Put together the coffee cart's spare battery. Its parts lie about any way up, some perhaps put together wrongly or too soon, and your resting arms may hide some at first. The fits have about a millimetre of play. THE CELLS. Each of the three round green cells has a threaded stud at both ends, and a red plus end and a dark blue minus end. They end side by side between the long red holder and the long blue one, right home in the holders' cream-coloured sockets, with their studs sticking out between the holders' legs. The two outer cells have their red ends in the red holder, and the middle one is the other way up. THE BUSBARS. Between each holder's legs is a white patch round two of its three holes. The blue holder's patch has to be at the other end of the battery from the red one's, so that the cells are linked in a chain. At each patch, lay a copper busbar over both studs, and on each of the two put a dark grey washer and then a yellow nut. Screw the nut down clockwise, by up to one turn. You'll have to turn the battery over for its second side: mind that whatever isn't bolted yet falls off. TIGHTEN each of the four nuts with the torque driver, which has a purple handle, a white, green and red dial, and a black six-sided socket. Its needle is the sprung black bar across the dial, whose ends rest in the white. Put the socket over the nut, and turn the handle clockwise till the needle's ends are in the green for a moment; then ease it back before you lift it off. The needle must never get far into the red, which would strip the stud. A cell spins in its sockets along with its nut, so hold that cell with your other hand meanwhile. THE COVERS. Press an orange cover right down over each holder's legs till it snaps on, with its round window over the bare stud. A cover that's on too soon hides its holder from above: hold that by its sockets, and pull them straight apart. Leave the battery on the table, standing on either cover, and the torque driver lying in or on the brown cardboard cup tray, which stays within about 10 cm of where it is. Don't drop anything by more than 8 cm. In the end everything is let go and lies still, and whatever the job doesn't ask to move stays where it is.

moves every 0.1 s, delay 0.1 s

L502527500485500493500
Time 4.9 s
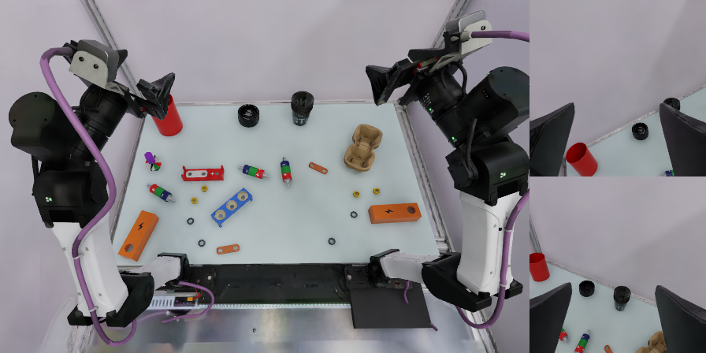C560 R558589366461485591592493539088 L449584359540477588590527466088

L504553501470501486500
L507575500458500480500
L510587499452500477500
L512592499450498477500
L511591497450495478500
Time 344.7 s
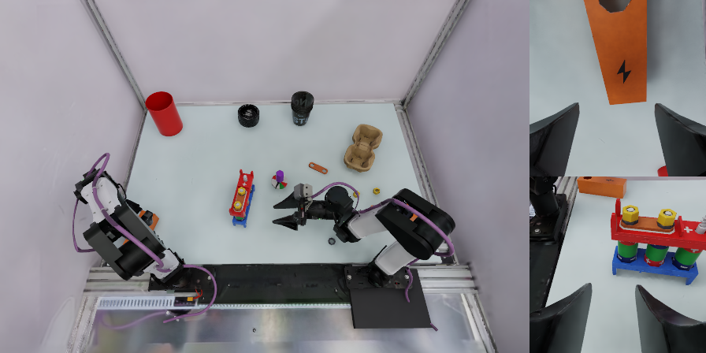C560 R504711340400506506506500600046 L394723337496599488407500538078

L491516478498493500500
L497510486
L501507492
L502506492
L503506491
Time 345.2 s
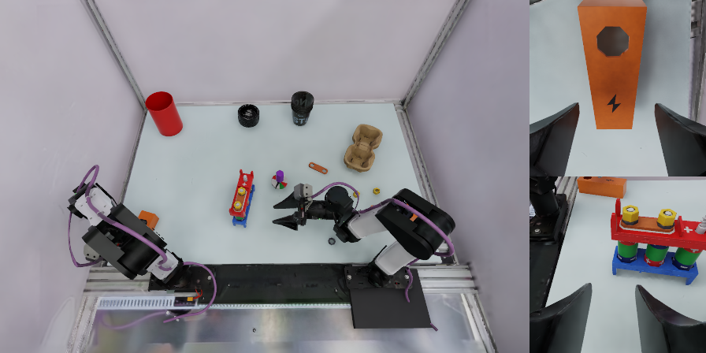C560 R504711340400506506506500600046 L390727331496599487404500528078

L503506491
L503505492
L502502495
L501500498
hold
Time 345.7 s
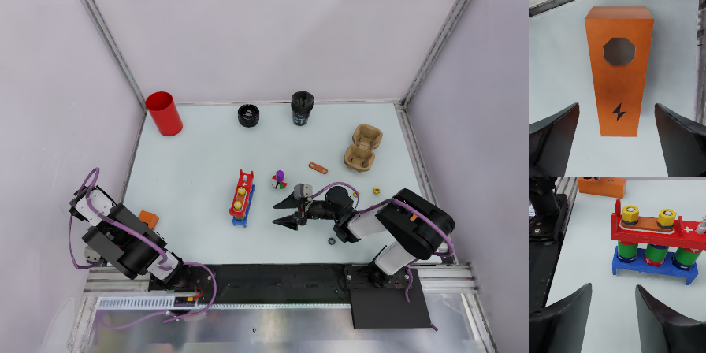C560 R504711340400506506506500600046 L391728329497599486404502529078

hold
hold
hold
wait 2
L496509503500500502500
L492515505501501503500
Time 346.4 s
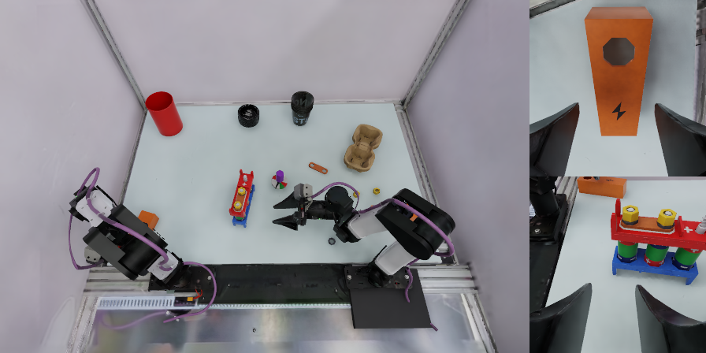C560 R504711340400506506506500600046 L391728329497599486404501529078

L489519507501501504500
L489517508501502504500
L492515506500502503500
L497513503499501501500
L501512501
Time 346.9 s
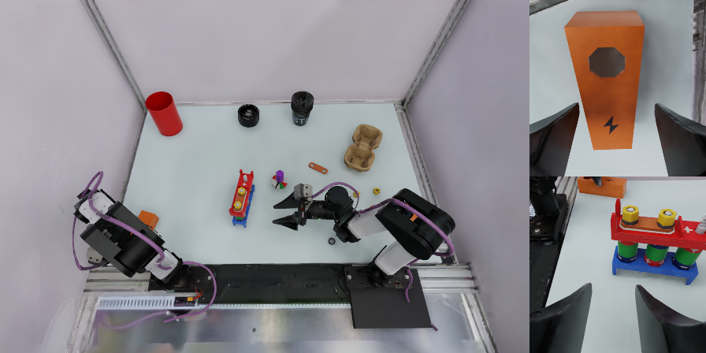C560 R504711340400506506506500600046 L389733330493599486404498530078

L503511500498501498500
L503511499498501498500
L503511499498501498500
L504510499498501498500
L503507500
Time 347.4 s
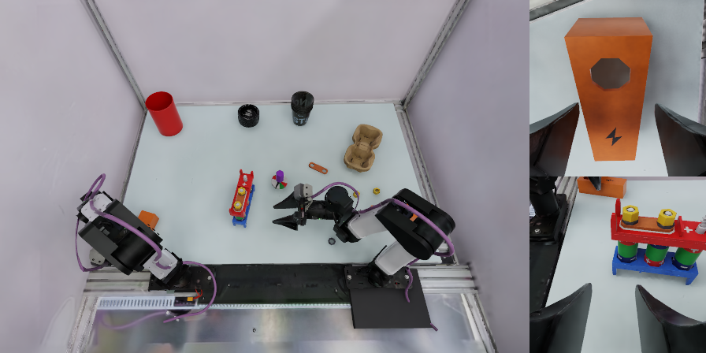C560 R504711340400506506506500600046 L389736329494599485405499530078

L502505501
L501504501
L501504501
L501503501
L502503501
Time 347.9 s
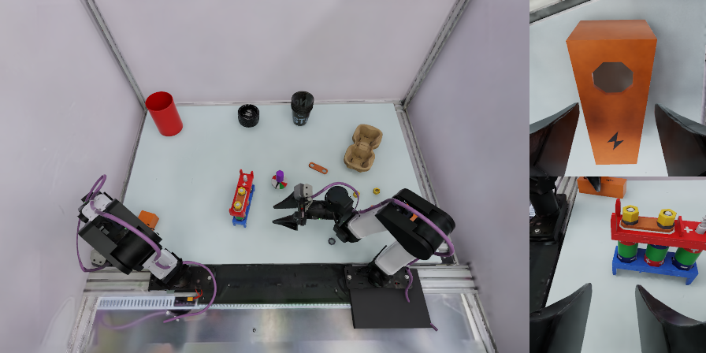C560 R504711340400506506506500600046 L390737329495599485405500530078

L501503501
hold
hold
hold
hold
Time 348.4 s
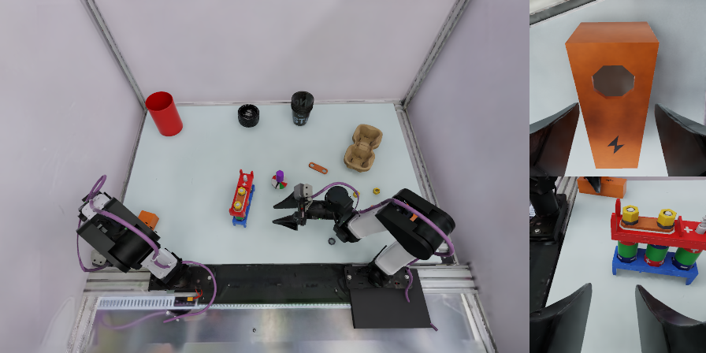C560 R504711340400506506506500600046 L390738329496599484405501530078

L501499501500500500462
L500499501500500500462
L500499500500500500472
L500499500500500500488
L500499500500500500488
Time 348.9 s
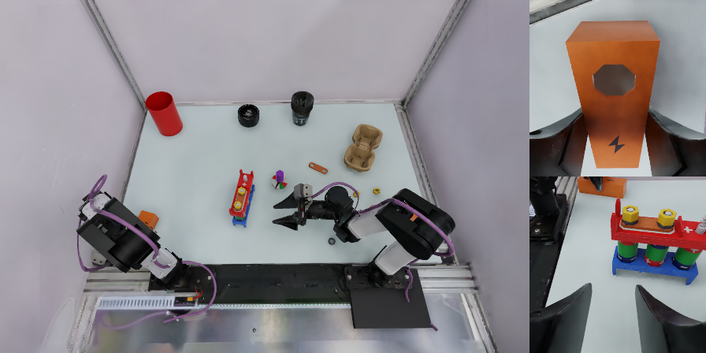C560 R504711340400506506506500600046 L390738329496599484405501530052

L500499500500500500488
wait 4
R502495519498506499525 L501495499500500499490
R503490538497511499525 L503490497499500498490
R503484546499513500534 L504485497
R504482545500513501518 L504480497
R503491526498508500512 L501476499
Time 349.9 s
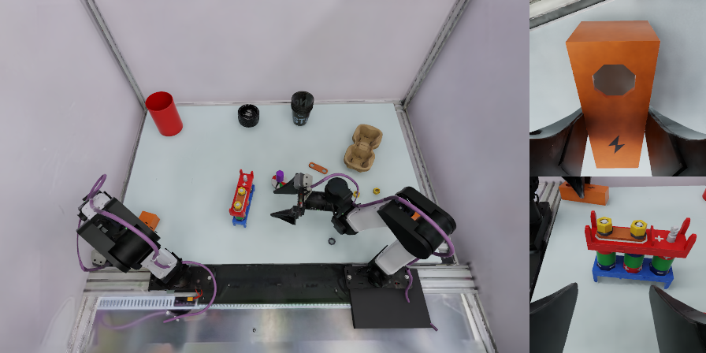C560 R504706350401504513513498599081 L391737328498598482405503530052

R503498513497505500500 L500474500
R503503505496503499500 L506470495498500497490
R504505503496503499500 L513467489495500494490
R504504504496503499500 L514450489495502494490
R504504504497503499500 L513435490496505495490
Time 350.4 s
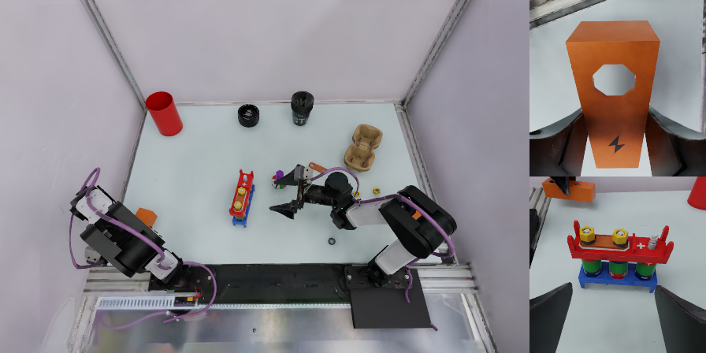C560 R504704354401503516516498599087 L392728328499598481405505530052

R503504503497503499500 L518425501500519498490
R502503502 L526424509502532500490
R501502500 L543438512502544501490
L552450511502550501490
L556459511502553502490
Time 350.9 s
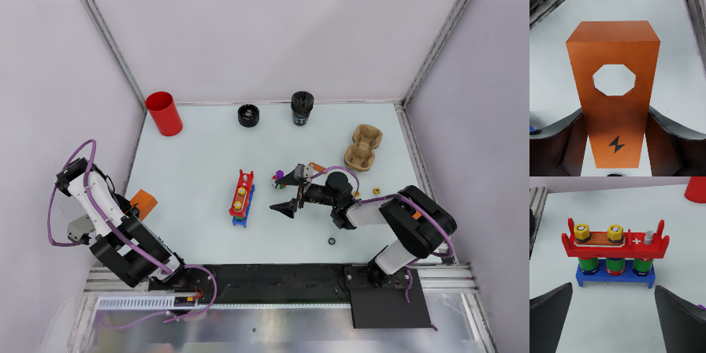C560 R504705355402504519519500598087 L398703333490599487419500559052

L554462512503554503490
L552471516502554502490
L550480518501554502490
L550490518498555501490
L550495519497556501490
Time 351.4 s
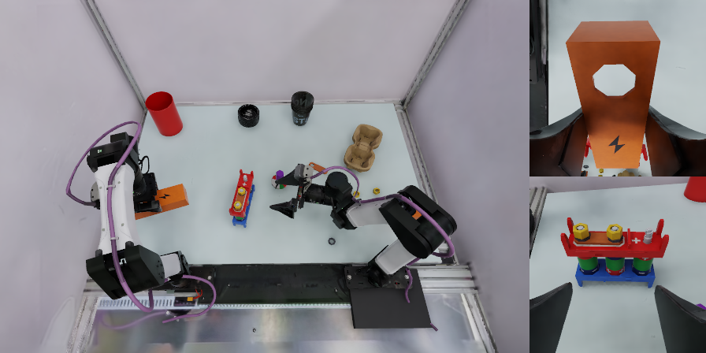C560 R504705355402505519519500598087 L420691341483598500478496598052

L551497522497556501490
L552498525499557501490
L553497527502557500490
L554498528504557499490
L556498528504558498490
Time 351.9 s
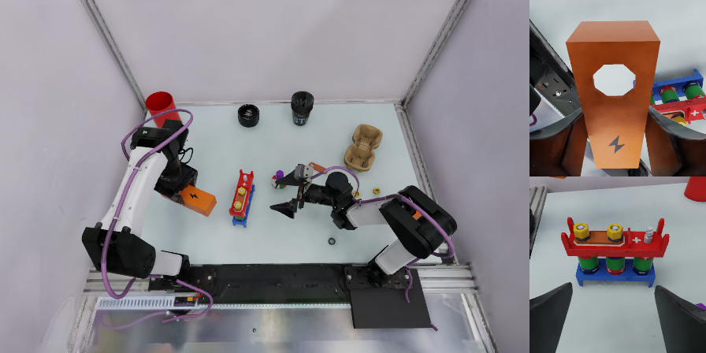C560 R504705355402505519519500598087 L441692347483598505550504587052

L558499528504559497490
L560499529503559496490
L560499528503560496490
L560500527503557495490
L559501525503555495490
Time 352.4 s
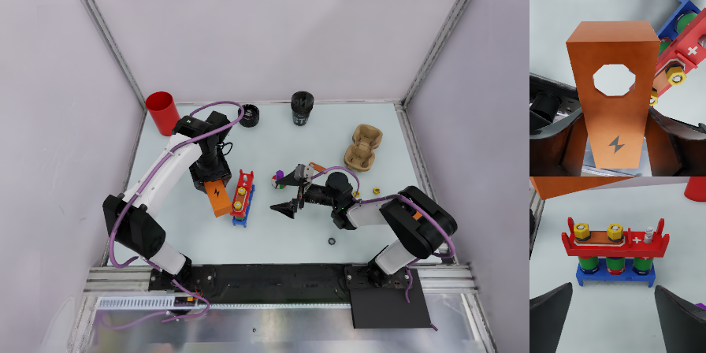C560 R505705355402505519519500598087 L462694356490599513595506532052

L555502526505544494490
L552502528507535493490
L535508519505522493490
L519514510502512495490
L510511504501506496490
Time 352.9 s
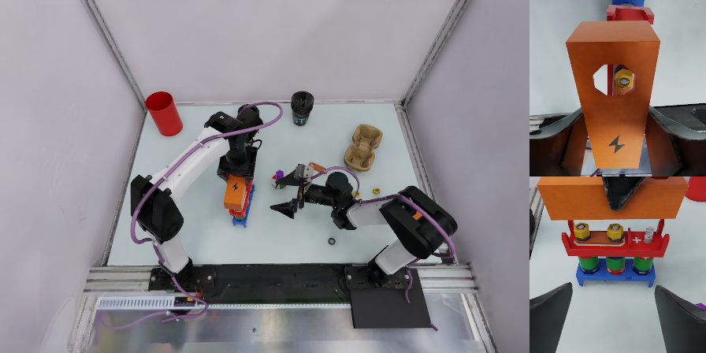C560 R505705355402505519519500598087 L478698363498599517599504486052

L507508502500503496490
L508502503501502495490
L508500504501502495490
L508500503501502495490
L507500503501502496490
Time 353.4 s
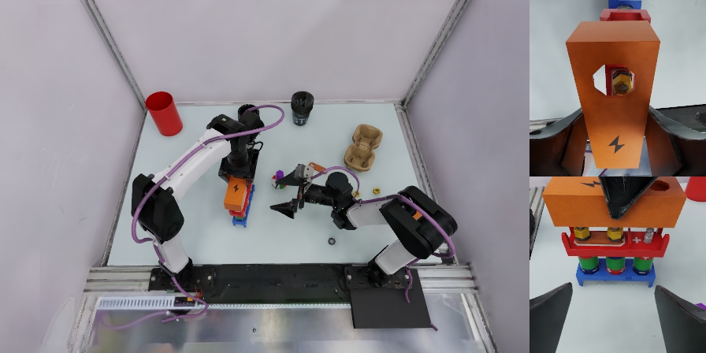C560 R505705355402505519519500598087 L478700363498599516598504483052

L506500503501501496490
L504500502
L502500501
hold
hold
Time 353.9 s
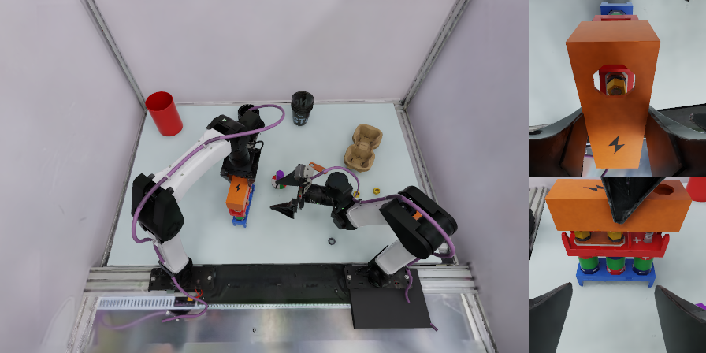C560 R505705355402505519519500598087 L480700363502599517598501481052

L499498500
L499498499
L499498499
L499498499
L499498499
L499498499
L499498499
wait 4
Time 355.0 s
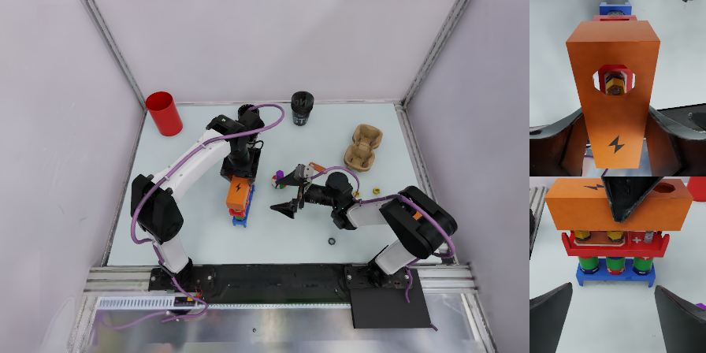C560 R505705355402505519519500598087 L480700363503598518598501481052

hold
L500503499
L500505499500501500490
L499508498
L499508498500501500490
L501505500
L503502503
L503501504
